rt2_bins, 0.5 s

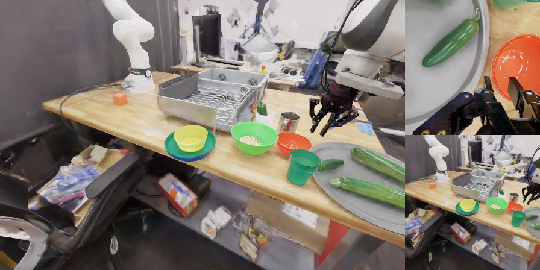R 527 -67 100, 2 26 -97, 73 65 19, 26. Camera 263 485 390, 75 -38 -54, -45 -89 1

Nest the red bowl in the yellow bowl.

0 127 137 98 128 128 128 178
